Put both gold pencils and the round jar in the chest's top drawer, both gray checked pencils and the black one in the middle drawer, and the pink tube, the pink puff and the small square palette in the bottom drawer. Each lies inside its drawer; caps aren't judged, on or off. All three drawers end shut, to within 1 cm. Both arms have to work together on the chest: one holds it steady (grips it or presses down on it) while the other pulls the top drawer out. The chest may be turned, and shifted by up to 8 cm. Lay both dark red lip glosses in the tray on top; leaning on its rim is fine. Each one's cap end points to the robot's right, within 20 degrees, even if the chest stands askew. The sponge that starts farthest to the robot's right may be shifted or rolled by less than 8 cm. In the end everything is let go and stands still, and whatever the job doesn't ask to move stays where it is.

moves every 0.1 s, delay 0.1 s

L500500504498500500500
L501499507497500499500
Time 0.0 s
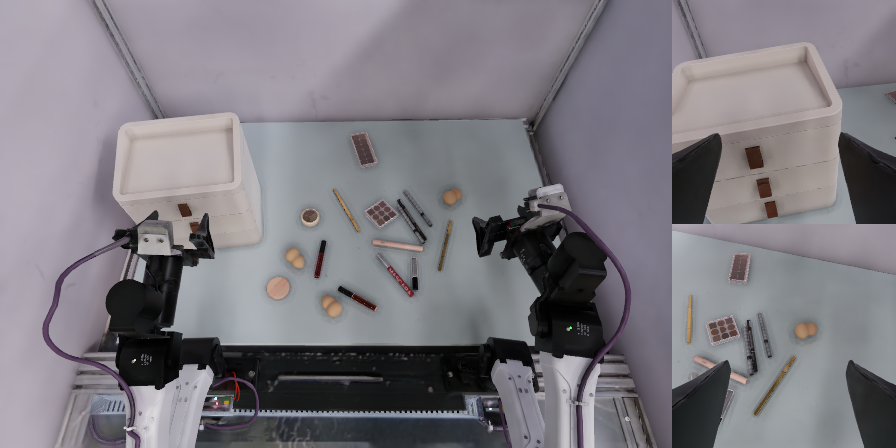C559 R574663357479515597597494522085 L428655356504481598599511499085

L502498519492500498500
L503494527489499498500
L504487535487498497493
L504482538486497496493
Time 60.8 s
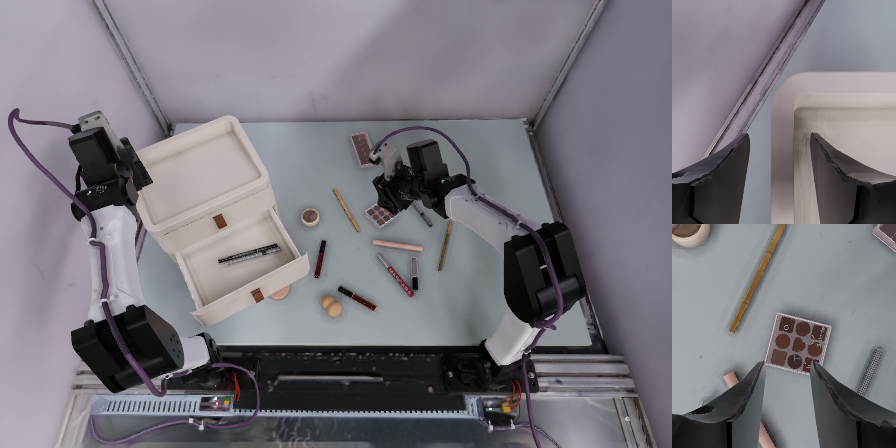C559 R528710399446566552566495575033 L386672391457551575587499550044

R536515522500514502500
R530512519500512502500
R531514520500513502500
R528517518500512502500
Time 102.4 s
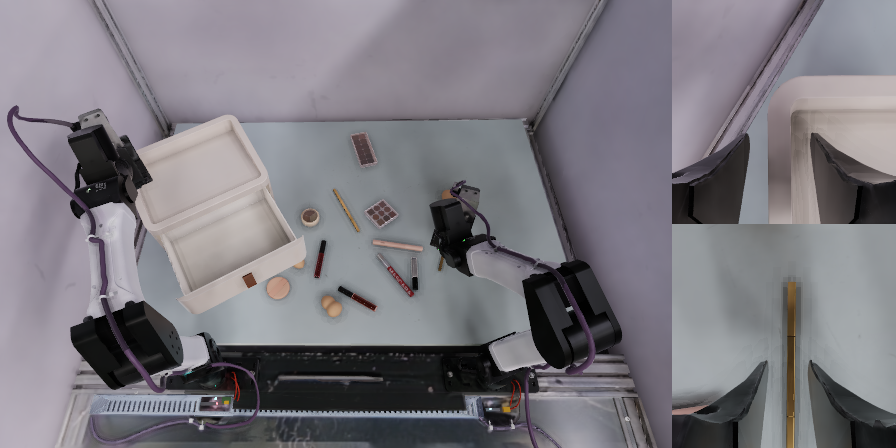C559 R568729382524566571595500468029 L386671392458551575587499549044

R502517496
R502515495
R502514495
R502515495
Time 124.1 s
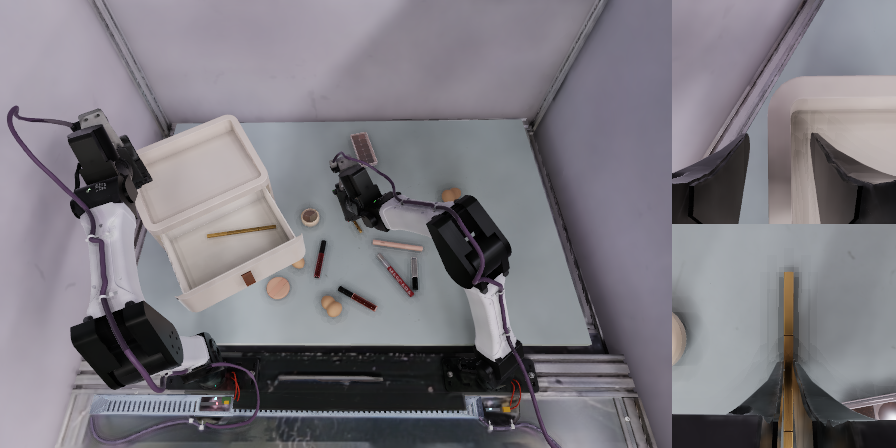C559 R504731407468569565589498546006 L386671392458551575587499549044

R486424490510483501495
R485422483511481501495
R481424475511478500495
R479421465511474498495
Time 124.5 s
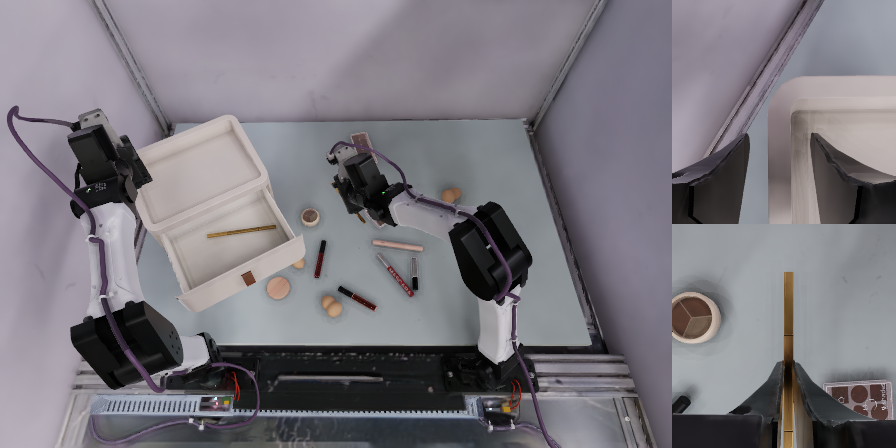C559 R502716403460565564581493558006 L386671392458551575587499549044

R481431471510478500495
R482427470511478500495
R484428471511477500495
R483424466512474499495
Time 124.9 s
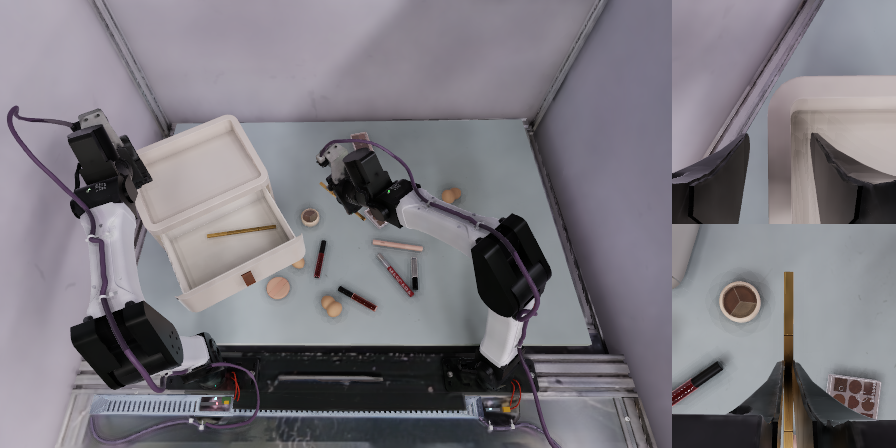C559 R498704395449563559568488572006 L386671392458551575587499549044

R485432472511479501495
R483430471512478501495
R482433470512477501495
R477433466513474500495
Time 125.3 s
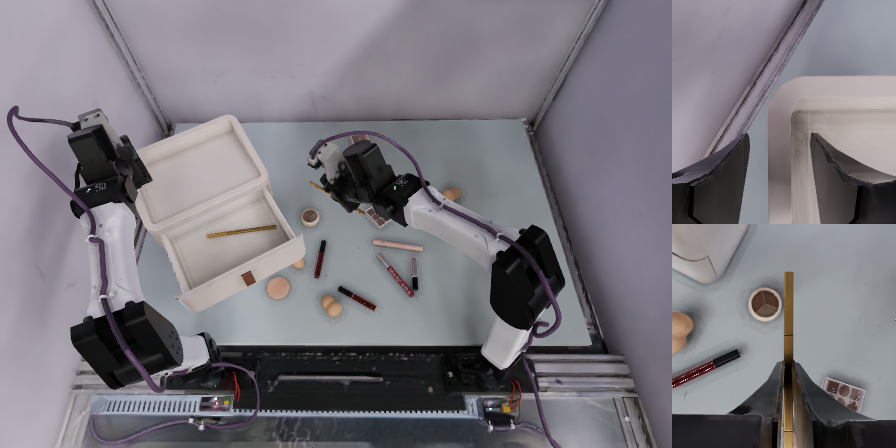C559 R494691389440560552553481583006 L386671392458551575587499549044

R473430463514472500495
R469431460515471501495
R466435459515470501495
R465445460513472500495
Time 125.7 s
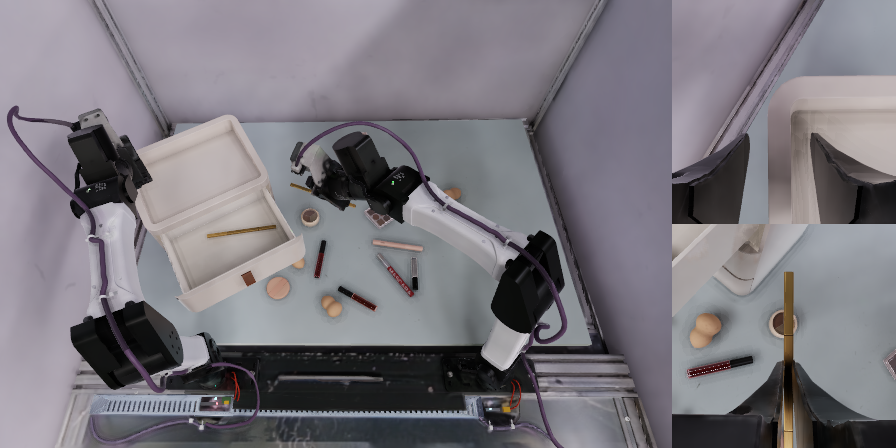C559 R485678381429556542531471591006 L386671392458551575587499549044

R464454461512473499495
R469467469509478499495
R467480470507479497495
R467487470506479496495
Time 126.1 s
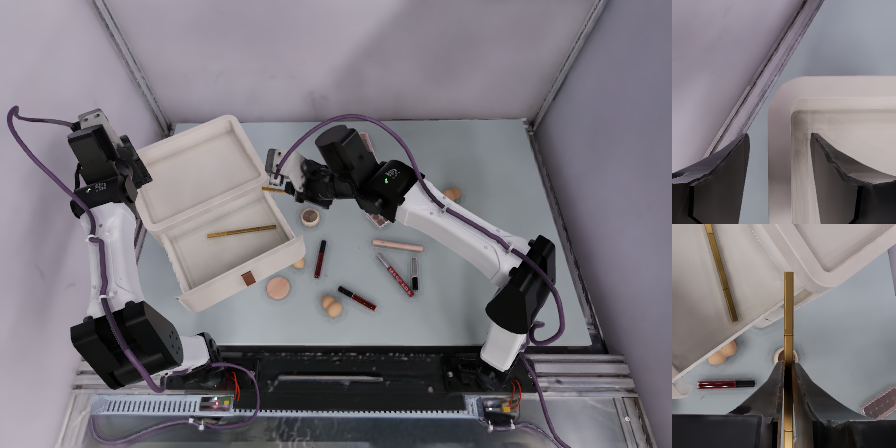C559 R474668372421553531511462592006 L386671392458551575587499549044

R468485472506481498495
R465483468507479499495
R464483467508478500495
R469482473507481500495
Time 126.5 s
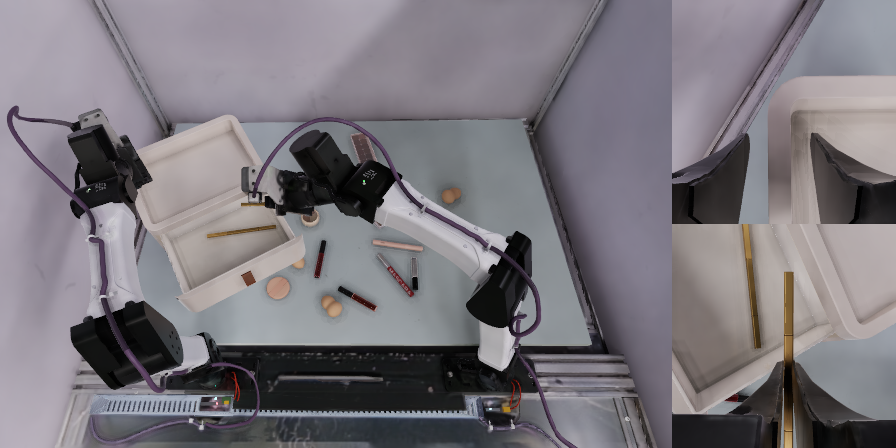C559 R463668366419555520494457590006 L386671392458551575587499549044

R471487474507482500495
R474490475506482499495
R476492477507482500495
R476494478507482500495
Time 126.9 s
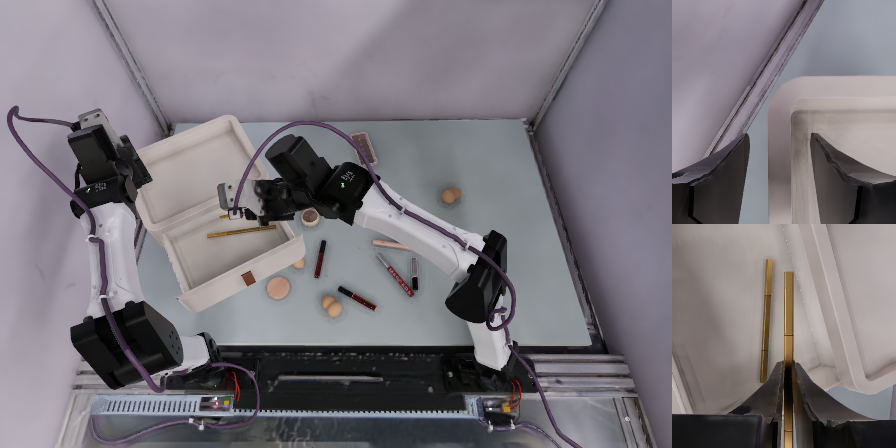C559 R454669362418556511480453586006 L386671392458551575587499549044

R480500480506484500495
R480503484505486500495
R479508487503489501495
R476510488502492502495
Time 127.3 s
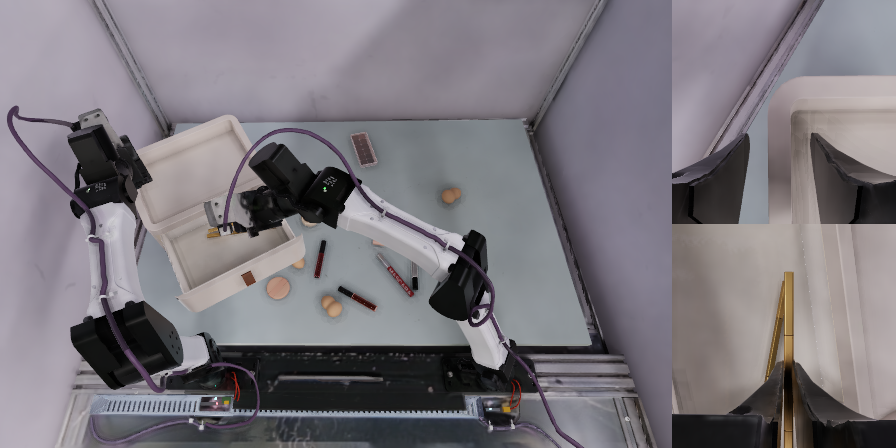C559 R448675360419558505469451581006 L386671392458551575587499549044

R474511489502494503495
R471510490502495505495
R471509491503496506495
R474509494502497505495
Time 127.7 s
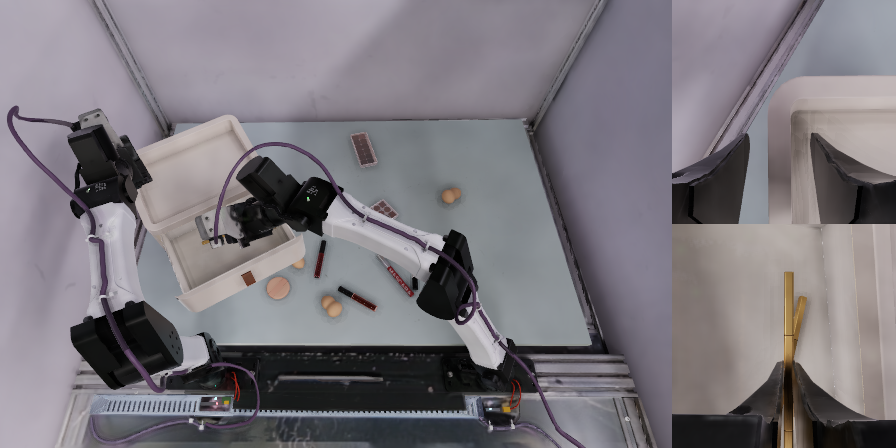C559 R442683358419559502466451580006 L386671392458551575587499549044

R478509495502498504495
R485504496501498503495
R487500496501499503495
R488497495501499503495
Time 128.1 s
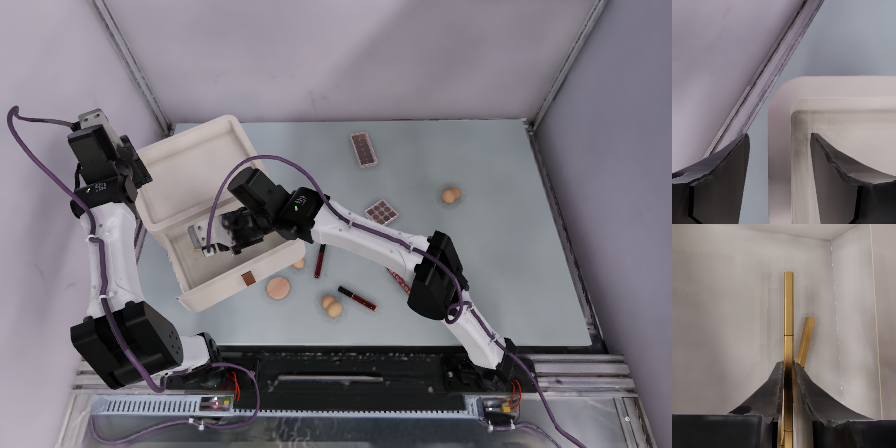C559 R438688358419558501465450580006 L386671392458551575587499549044

R488496495501499504495
R488498494501499503495
R488497494501499503495
R489498495501499503495
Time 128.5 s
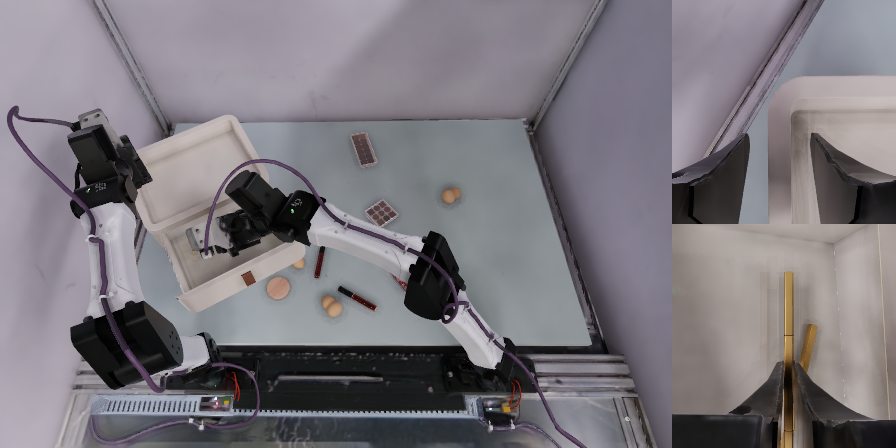C559 R436690359418558501465450579006 L386671392458551575587499549044

R489498495
R490495495501500503495
R492493495
R493490494
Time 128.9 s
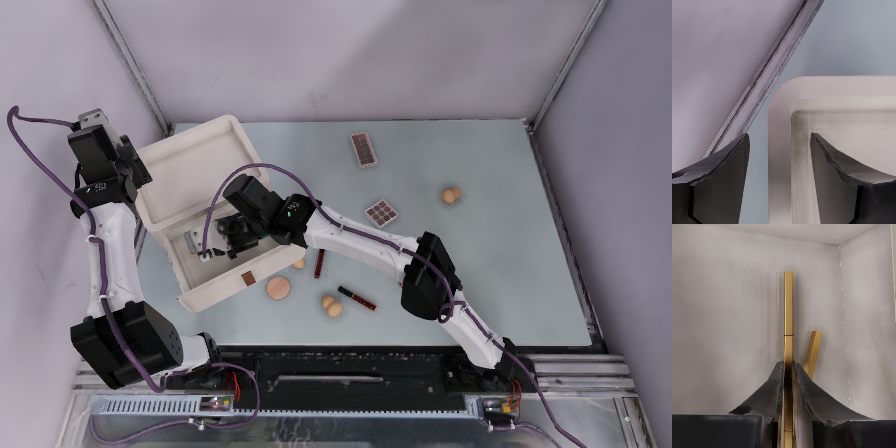C559 R434692359418558501465449579006 L386671392458551575587499549044

R494490494
R495490495
R495491495
R496491495
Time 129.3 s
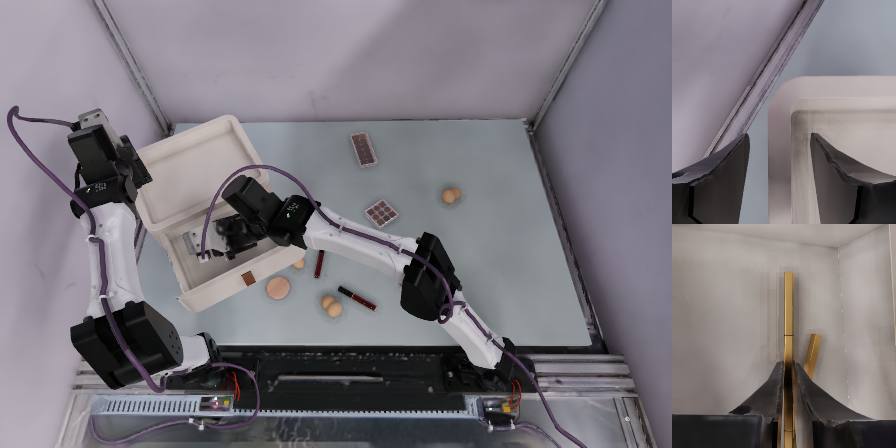C559 R434692358418557502466449579006 L386671392458551575587499549044

R497491496
R498491499
R499492501
R500492502
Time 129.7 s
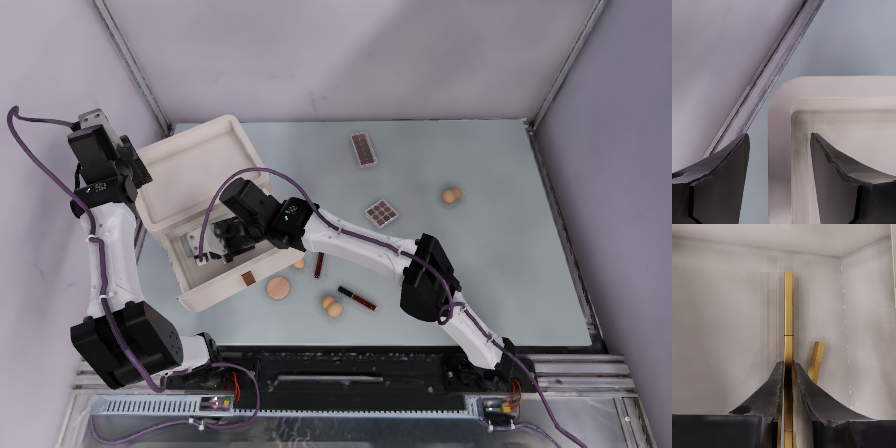C559 R433692357418557501466449579006 L386671392458551575587499549044

R500493502
R500494501
R500496501
R500496501
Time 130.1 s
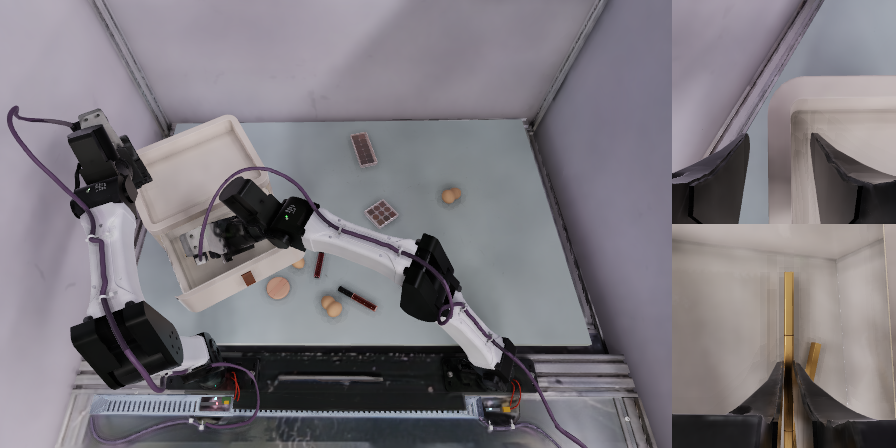C559 R432691357417556501466449579006 L386671392458551575587499549044

R501498501
R501498501
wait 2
R501500501500500500514
R501500500500500500514
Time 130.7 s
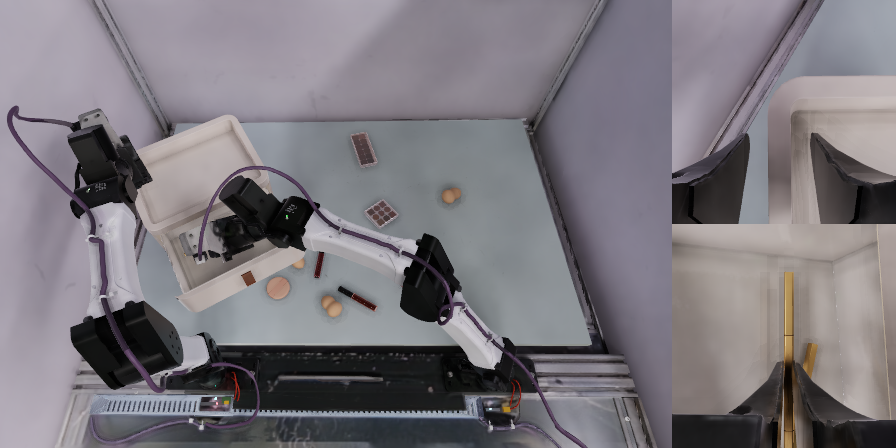C559 R432690357417556501466448579006 L386671392458551575587499549044

R502494500500500500513
R503489499
R512477500
R522469499
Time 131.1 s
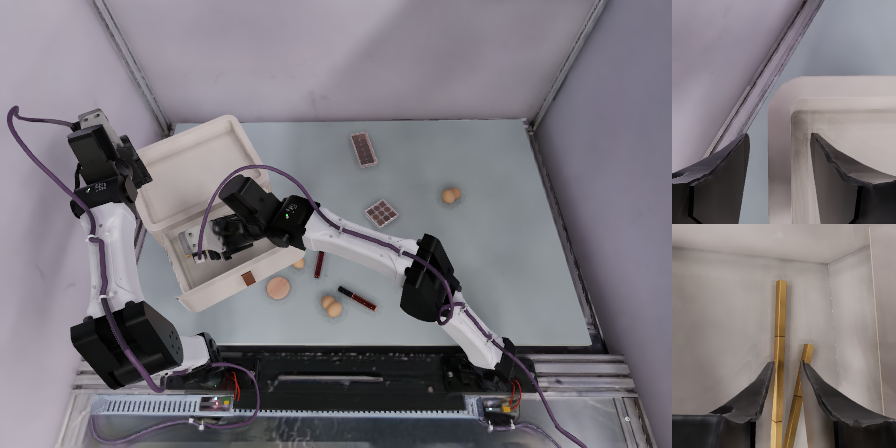C559 R432687357416554502467447578019 L386671392458551575587499549044

R535464498
R546452498
R550444501498501501500
R550448502495503501500
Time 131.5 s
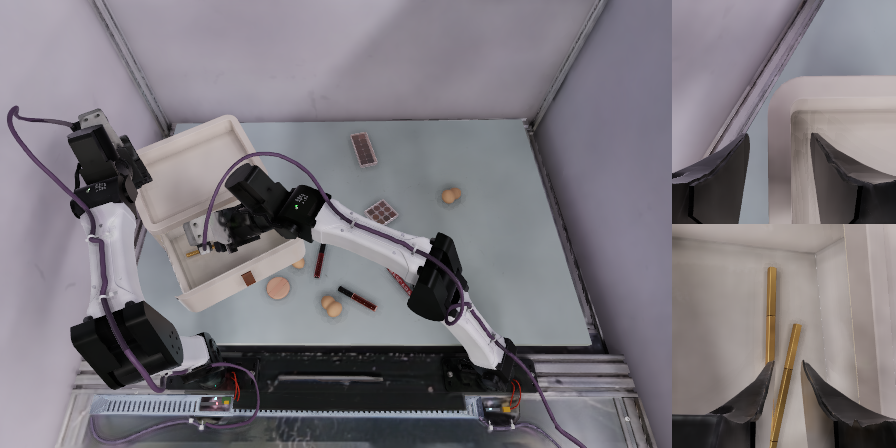C559 R440676359416554504469447579019 L386671392458551575587499549044

R547468508492505499500
R544488514488506497500
R543497518487507497500
R543502522486508497514
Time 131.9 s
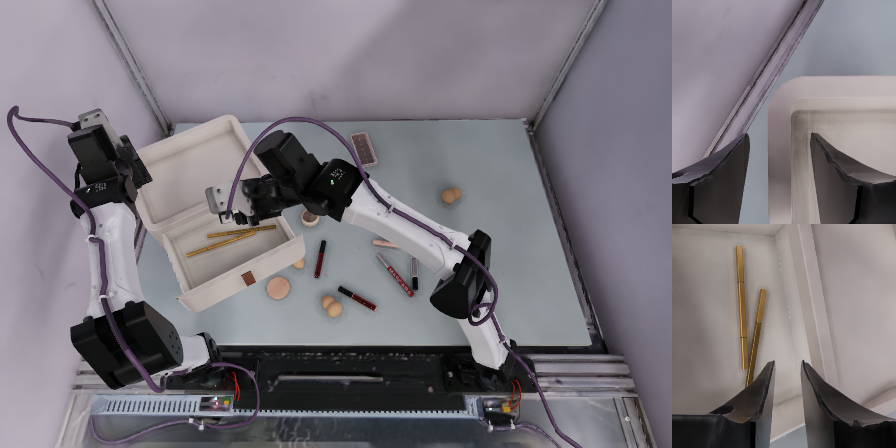C559 R452666365415552508477450583019 L386671392458551575587499549044

R543501521487507498514
R542502520487507499510
R532506510489504499500
R529514511488504498511
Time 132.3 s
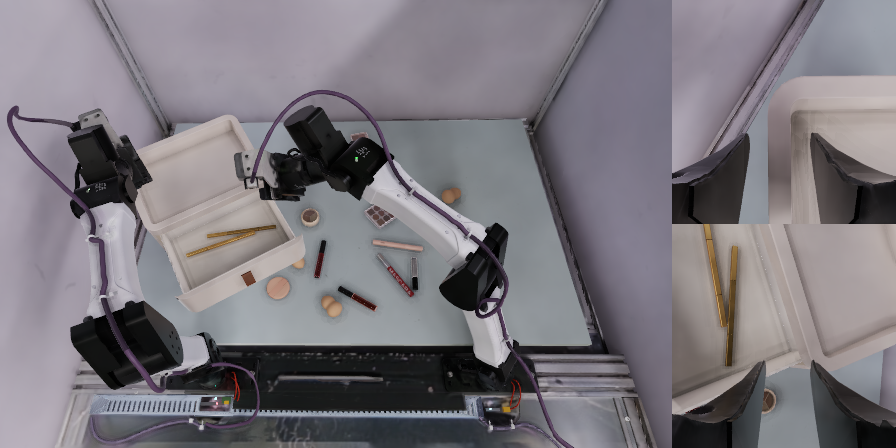C559 R464664376416552514488456589033 L386671392458551575587499549044

R527519512487504498511
R530522518486506498509
R524520512488505498500
R522526513488506498512
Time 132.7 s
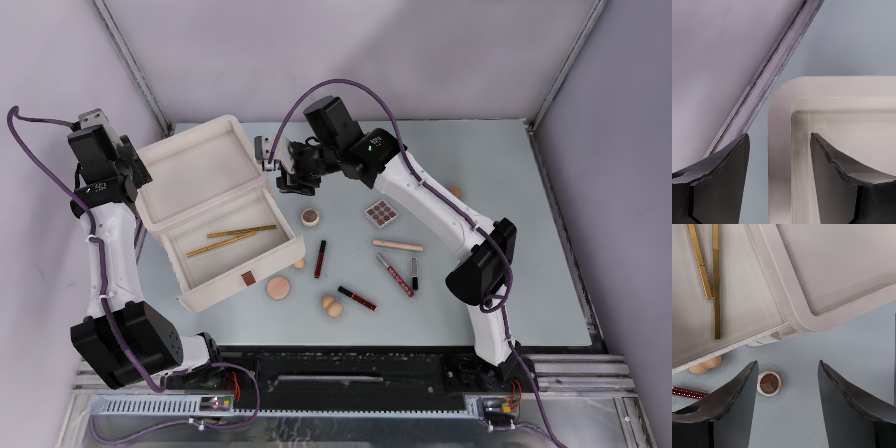C559 R471668384417554516495464593044 L386671392458551575587499549044

R516532511487505499512
R515539513486506499509
R510529509489504500500
R508532513490505501511
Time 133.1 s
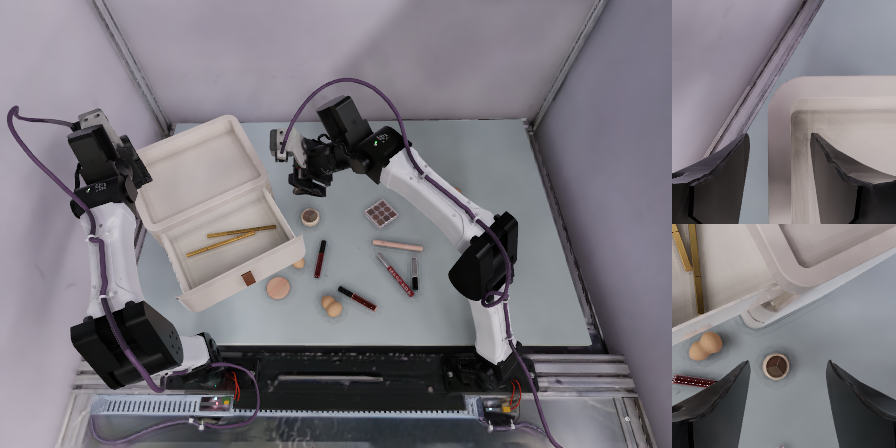C559 R476676389420557517502473596056 L386671392458551575587499549044

R503539512489505501511
R501553513487506500508
R501547510488505500500
R499552511488505500500
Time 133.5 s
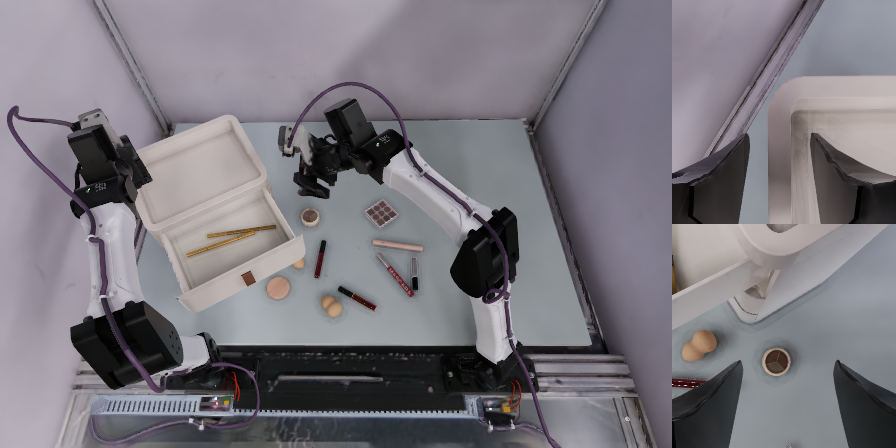C559 R478682393420556520509478597066 L386671392458551575587499549044

R498556511487506499500
R497562512486506499500
R498555509488505499500
R499558508488506498500
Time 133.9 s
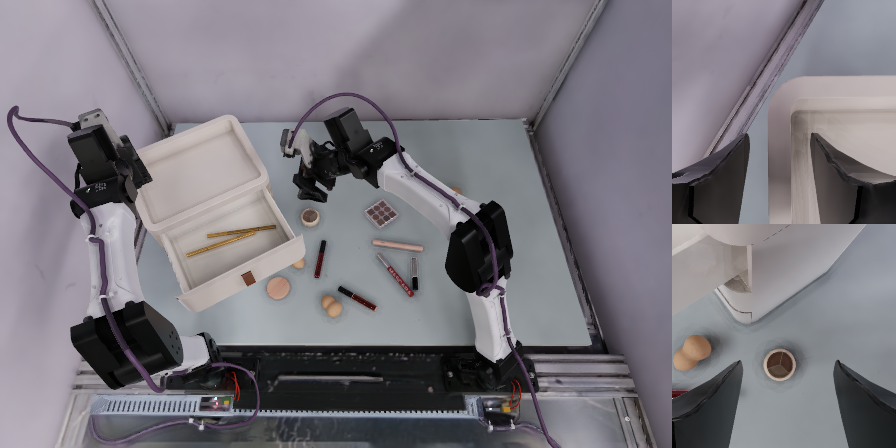C559 R476693397421557520515486598066 L386671392458551575587499549044

R499558507489507498500
R498558509489507498500
R500556508490507497500
R503554505491507496500
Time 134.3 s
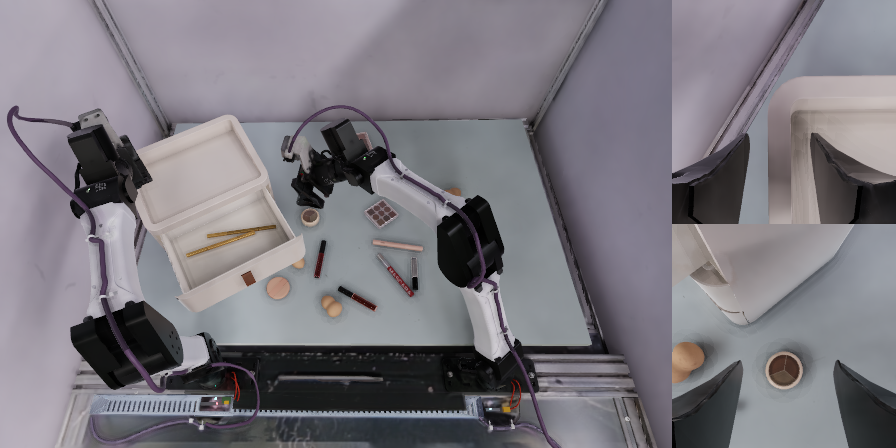C559 R475704400421558521521493598066 L386671392458551575587499549044

R505548502492507495500
R505542502494506495500
R504539501494505495500
R505540499494504495500
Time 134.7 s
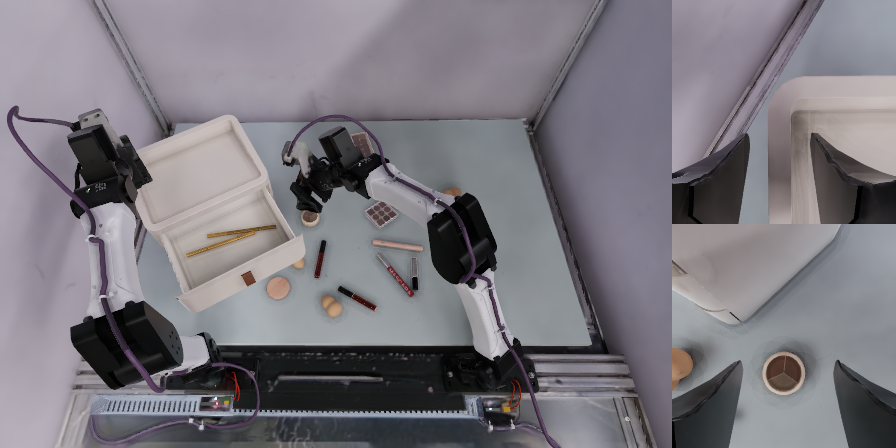C559 R475710402423560523526496596066 L386671392458551575587499549044

R505539497494504495500
R506538496494504495500
R506537496494503495500
R506537496494503495500
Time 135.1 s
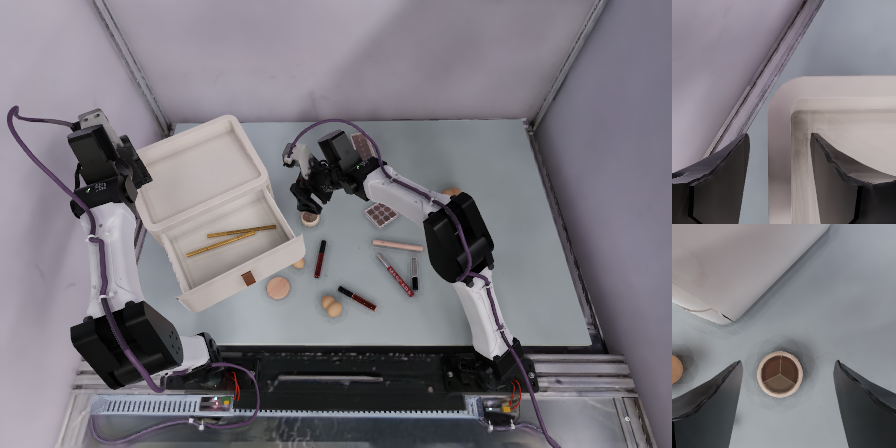C559 R475714403425561526530497595066 L386671392458551575587499549044

R505536495495502495500
R506534494495502495500
R505531493495501496500
R505528493495500496500
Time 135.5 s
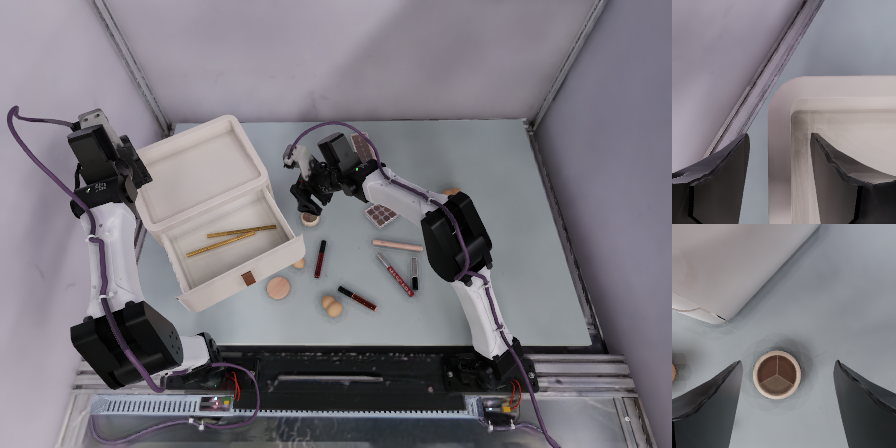C559 R475716404426562527532497595066 L386671392458551575587499549044

R505528492495500496500
R505528492495500496500
R505528492495500496500
R504525493495500496500
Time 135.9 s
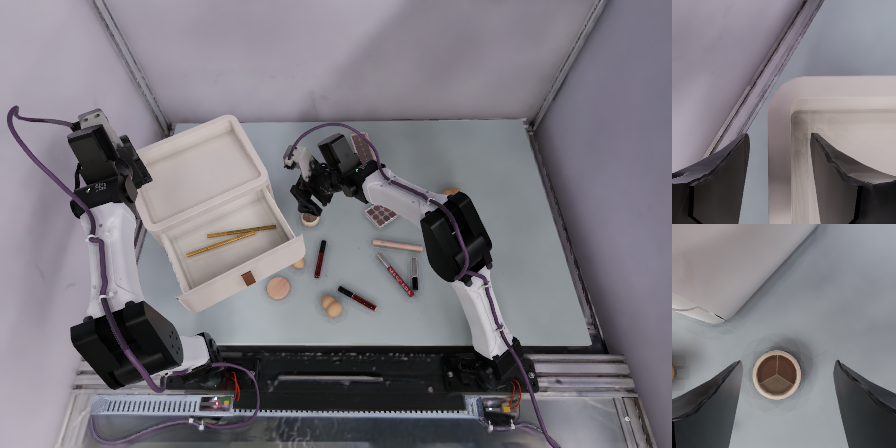C559 R476718403427563526532498595066 L386671392458551575587499549044

R503517495497500497500
R501506497
R500499498
R499496499
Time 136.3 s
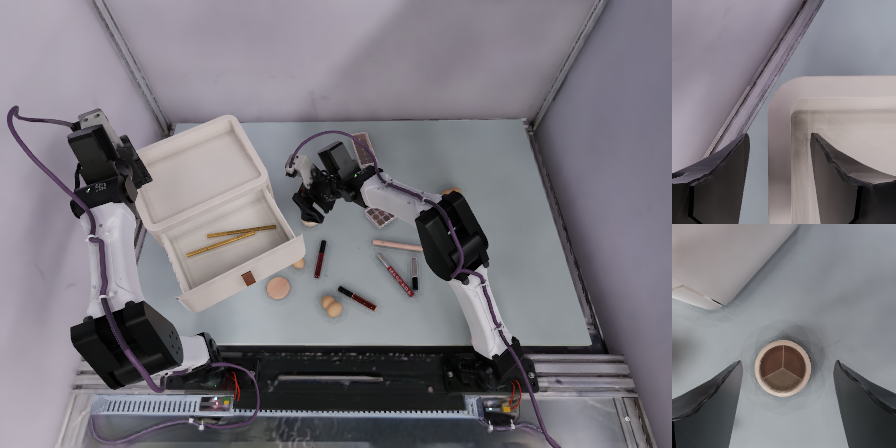C559 R477724402429566524532500595066 L386671392458551575587499549044

R499495499
R498495499
R499495499
R499495500
R500495500
R500495501
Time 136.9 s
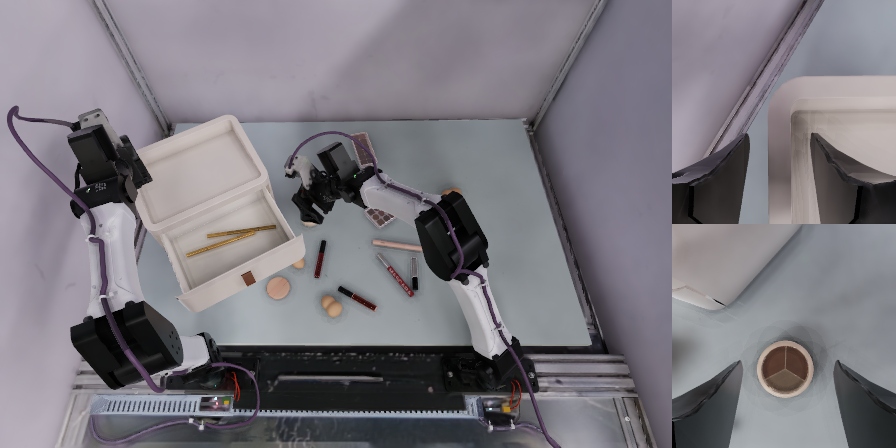C559 R477724402429566524532500595066 L386671392458551575587499549044

R500495501
R500495501
R500504500
R500512500
R499518500
R499516500
R498516502
R497517502
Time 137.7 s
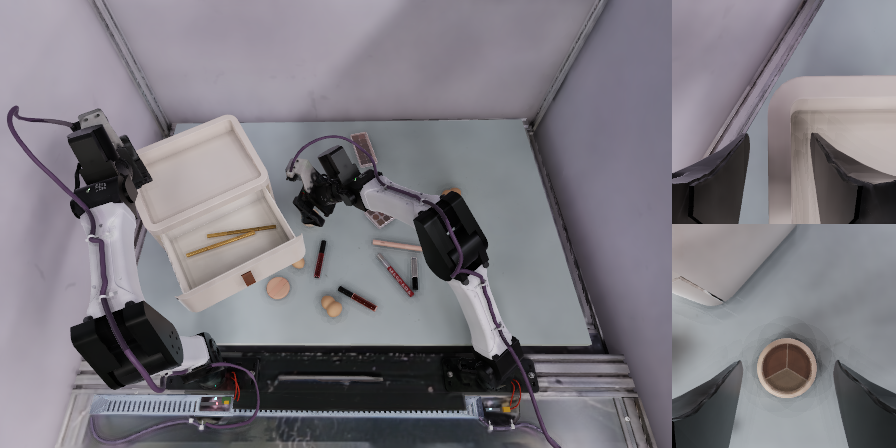C559 R477726401429566524532500595066 L386671392458551575587499549044

R498520501
R498522501
R499523500
R499525500
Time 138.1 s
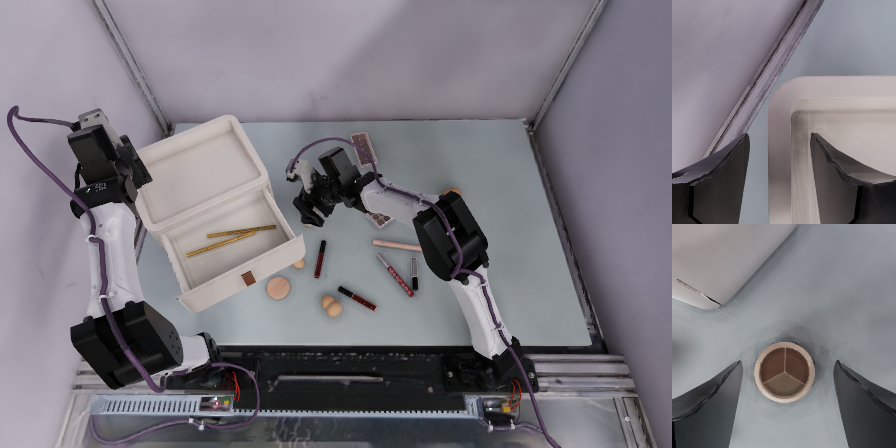C559 R476727402428564526532498595066 L386671392458551575587499549044

R500527499
R500526499
R500524499
R500521499
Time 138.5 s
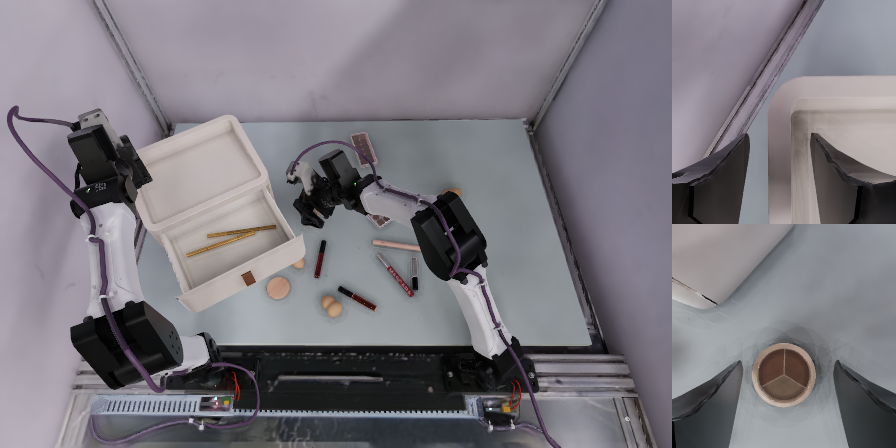C559 R476729402428564525532498595066 L386671392458551575587499549044

R500519499
R500519499
R500519498
R501518498
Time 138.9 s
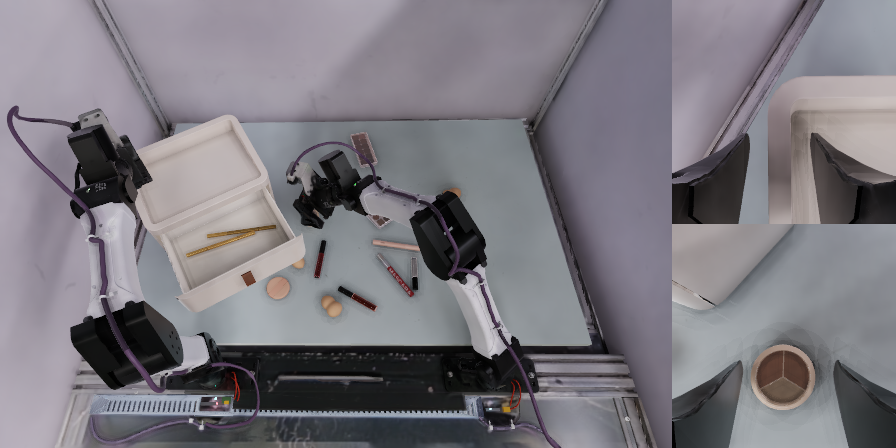C559 R476731402428564525532498595066 L386671392458551575587499549044

R501513498
R500504500
R499497501
R499497501
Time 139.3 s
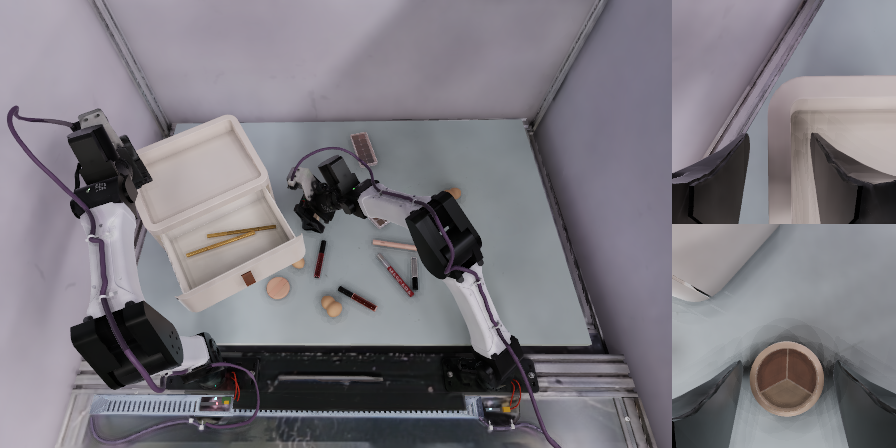C559 R477735401429566524532500595066 L386671392458551575587499549044

R499498501
R499498501
R499498501
R499498500
R500498501
R500498501
R500498501
R500498501
R500498501
R500498501500500501494
R499498501500500501494
R499492501500500501488
R500486500500500500488
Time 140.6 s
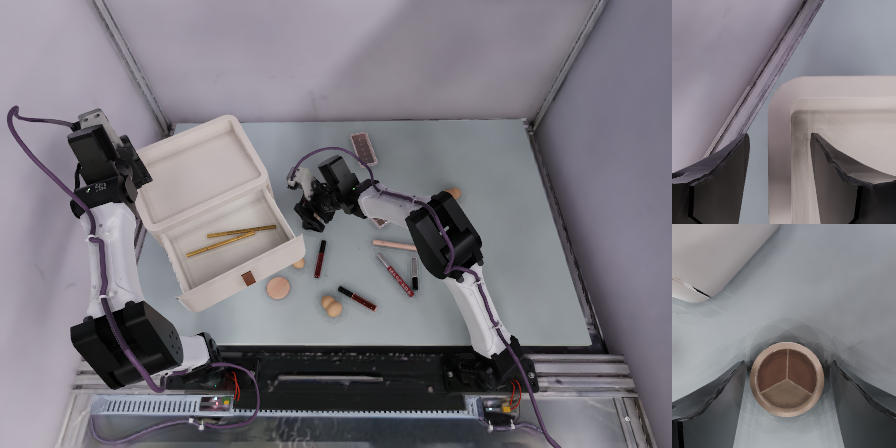C559 R477735401429566524532500595059 L386671392458551575587499549044

R500475500500500500488
R500464500500500500488
R499451500500501502488
R499439499500503503494
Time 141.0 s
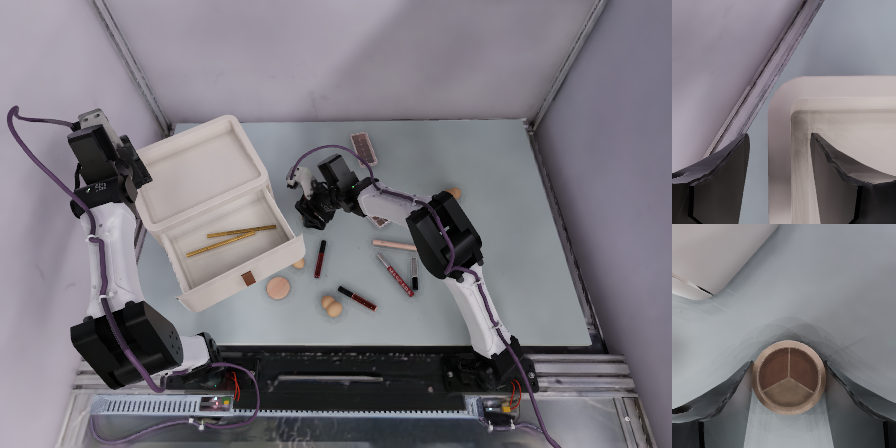C559 R477733401430568523532502595049 L386671392458551575587499549044

R500423493499505504494
R500428494501505504494
R500417490501506505504
R503413484500506505500
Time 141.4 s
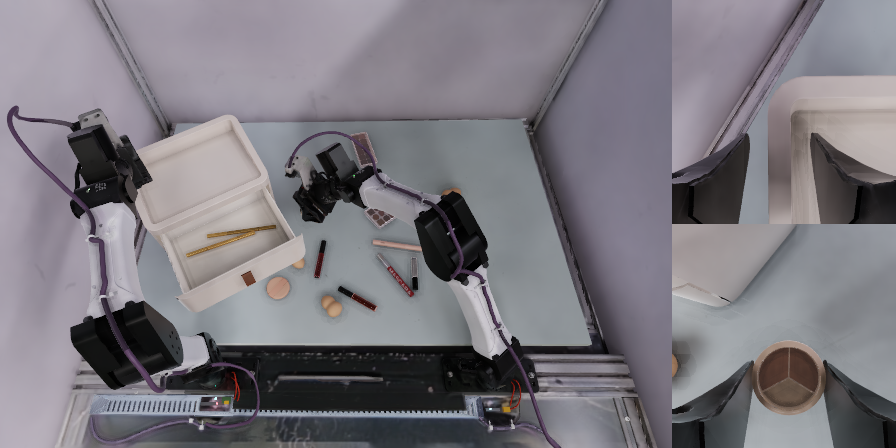C559 R477720400430567524536504593049 L386671392458551575587499549044

R504431486500505504500
R507425483500506504500
R509421480499507504500
R511413476498508504500
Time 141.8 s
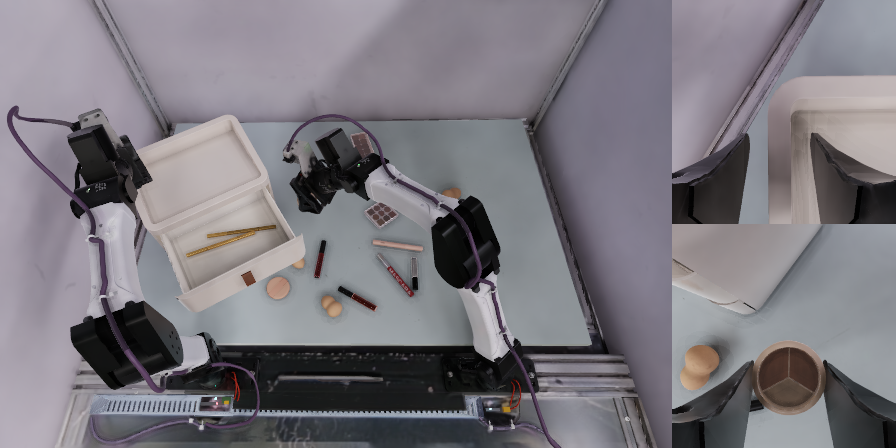C559 R478705396430567526541508591049 L386671392458551575587499549044

R509426480499506504500
R509424474499507505500
R510427469497508504500
R503430459495509504500
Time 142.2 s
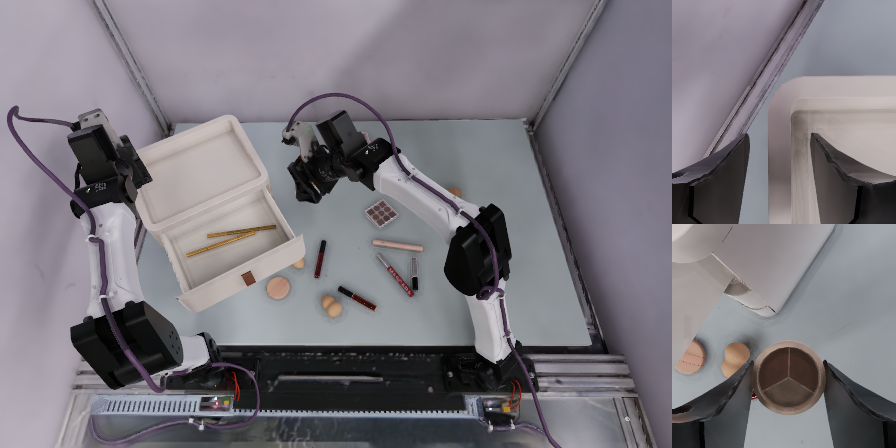C559 R478688391430565529547511588049 L386671392458551575587499549044

R496427452496509505500
R490437449497509505500
R488449451497509505500
R488460456496509504500
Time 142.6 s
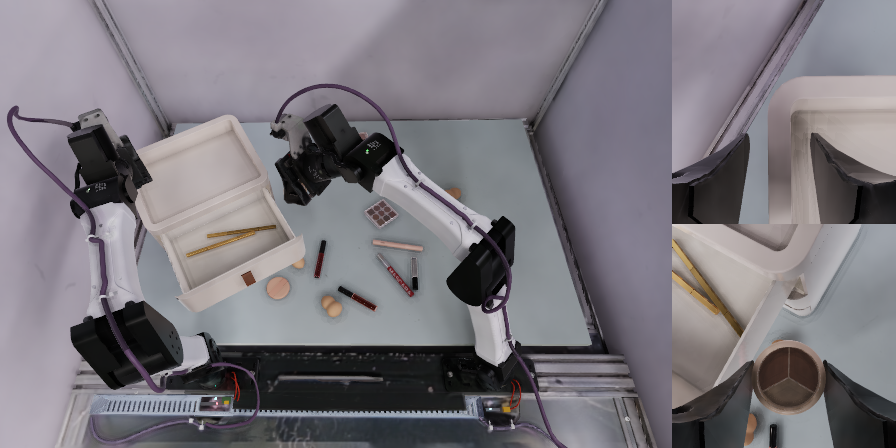C559 R472673377429564529550517585049 L386671392458551575587499549044

R486470462497509503500
R484473465498509504500
R480477466498509504500
R478485467498509503500
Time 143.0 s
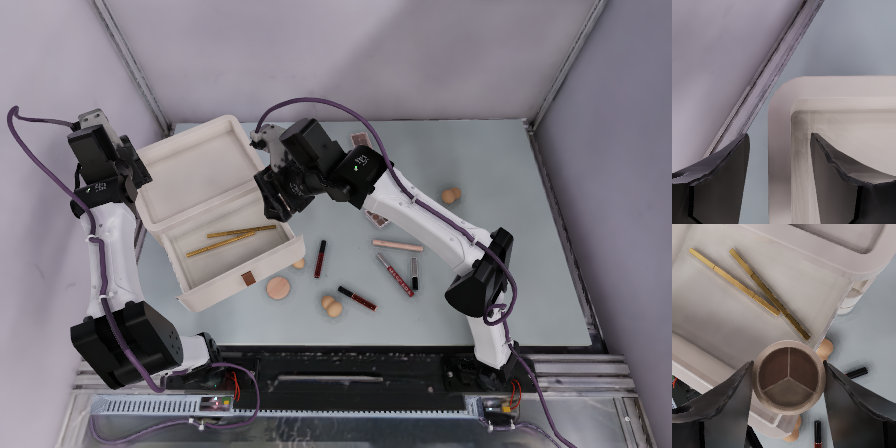C559 R464669364429564530554521581049 L386671392458551575587499549044

R475486469498509503500
R479492479498508502500
R479502483497509501500
R481507485497509500500
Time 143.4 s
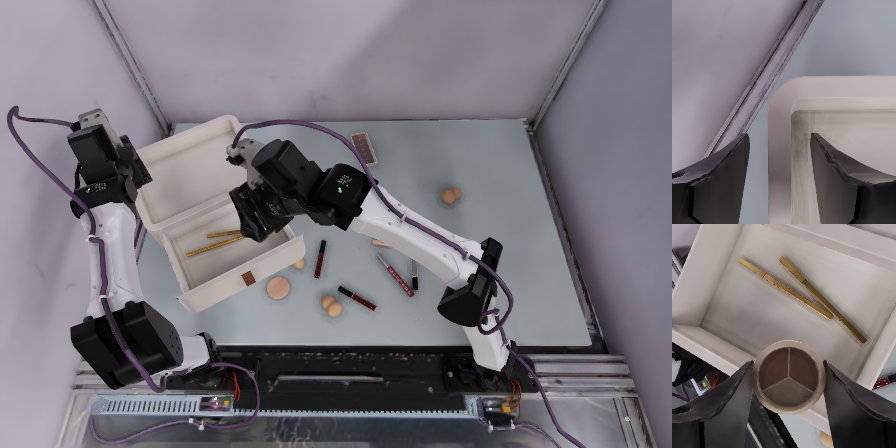C559 R456666353428562531556525579049 L386671392458551575587499549044

R482511493497509500500
R482512498498508502500
R483519508500506502500
R482524515501505502500
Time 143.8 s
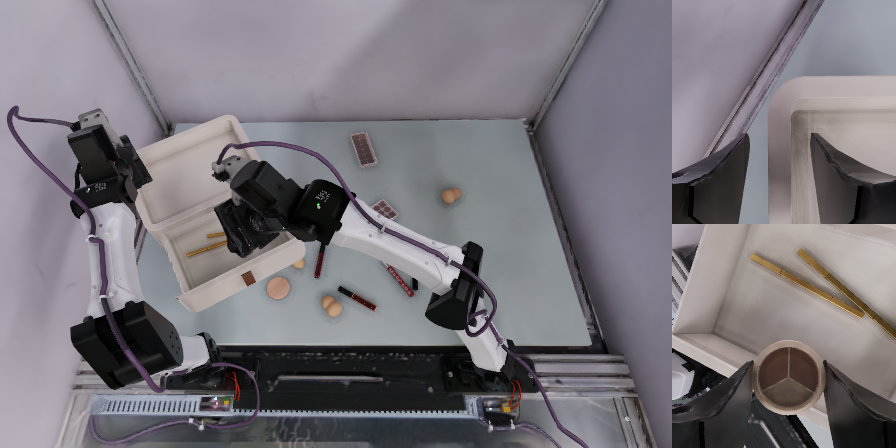C559 R450672350431565532561528575049 L386671392458551575587499549044

R485520515502504502500
R484524515502503501500
R486523514502503501500
R486520514502503502500
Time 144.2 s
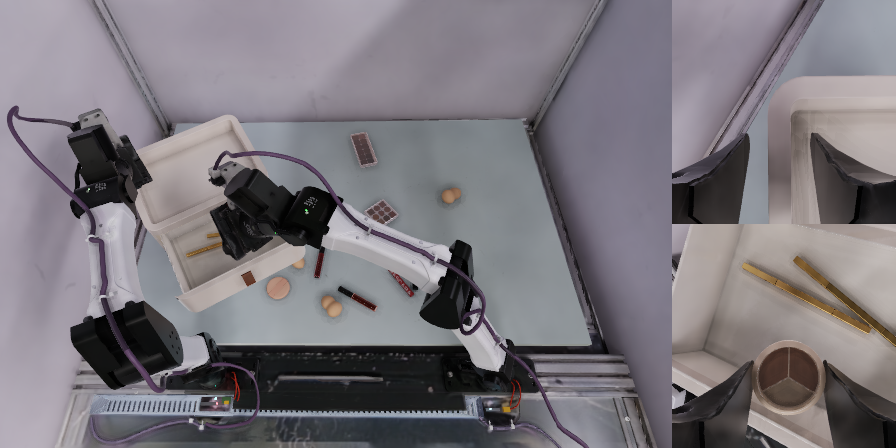C559 R446679352431564533561528574049 L386671392458551575587499549044

R489515512502502502500
R491513512502502501500
R492512511502502501500
R493511511502502501500
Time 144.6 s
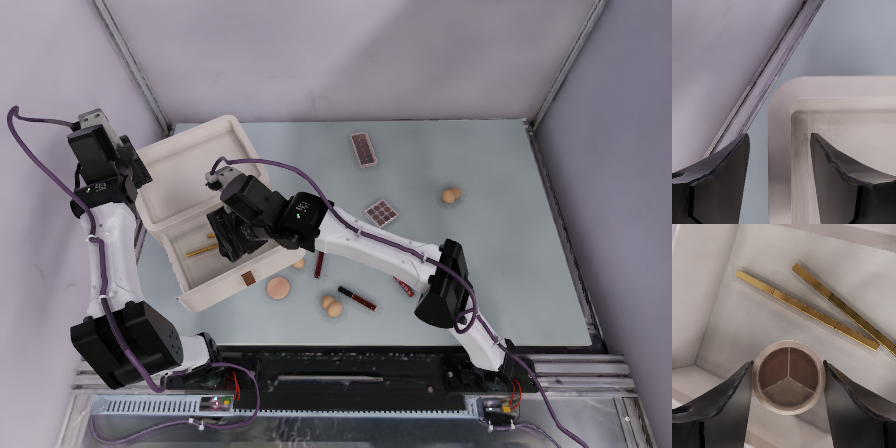C559 R443683353431564533561528574049 L386671392458551575587499549044

R493511510502502501500
R494511510502502501500
R495512510
R495513510
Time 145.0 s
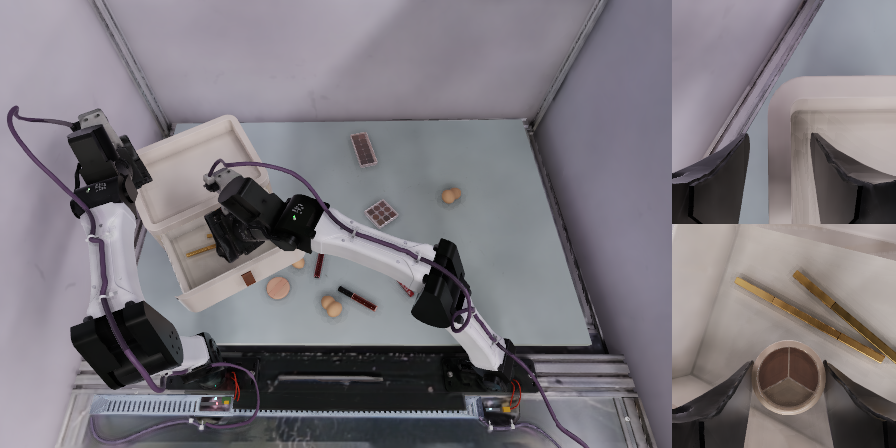C559 R441685354430563533561529574049 L386671392458551575587499549044

R496511509
R497509508
R499506508
R500504508
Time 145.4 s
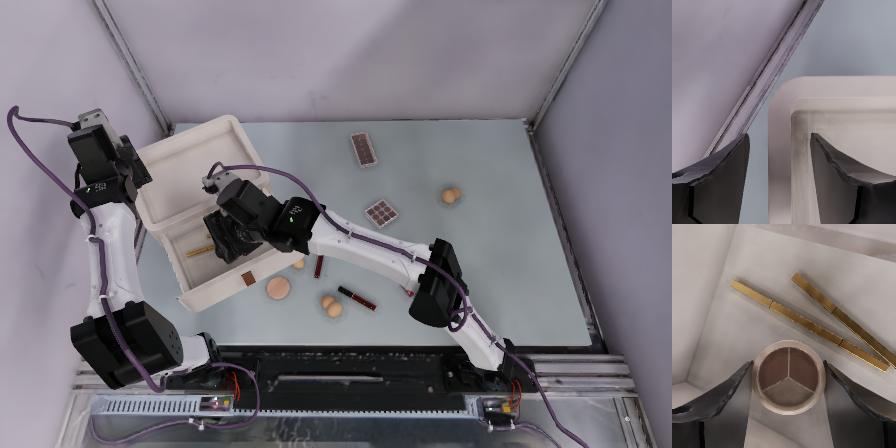C559 R440687354430563533561529574049 L386671392458551575587499549044

R500504507
R500504507
R501504506
R501503504
